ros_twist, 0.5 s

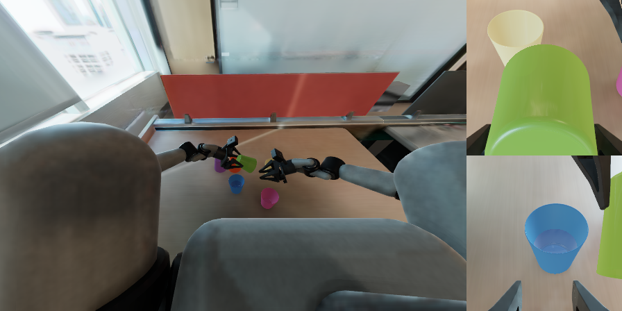R 400 -65 157, 2 88 -47, 100 -3 -2, 31. L 485 26 150, -1 -88 -48, -100 0 1, 61. Base. Camera 64 60 628, 69 0 -72, 0 -100 0

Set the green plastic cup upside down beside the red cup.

right_twist: {linear: {x: -0.015, y: -0.033, z: -0.026}, angular: {x: -0.70, y: 0.03, z: 0.03}}
right_gripper: {position: 0.032}
left_twist: {linear: {x: 0.048, y: -0.042, z: -0.019}, angular: {x: 0.70, y: -0.01, z: -0.01}}
left_gripper: {position: 0.056}
cmd_vel: {linear: {x: 0.000, y: 0.000}, angular: {z: 0.000}}
